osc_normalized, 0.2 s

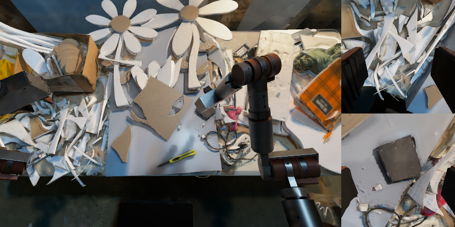R 742 -233 146, 10 4 -99, 52 -85 2, 72. L 683 357 263, 12 7 -99, 50 -87 0, 54. Base. Camera 500 -73 783, 29 -1 -96, 2 -100 1

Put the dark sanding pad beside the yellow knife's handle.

[0.035, 0.006, -0.135, -0.047, 0.072, 0.239, -1.00, 0.000, 0.000, 0.000, 0.000, 0.000, 0.000, -0.48, 0.000, 0.000, 0.000]
